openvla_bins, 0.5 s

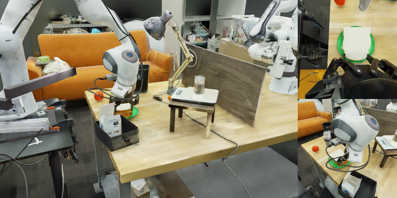R -131 58 1271, -16 68 72, 94 -12 32, 81. Camera 576, 0 -93 -38

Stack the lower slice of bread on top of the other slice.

130 130 124 128 128 127 255
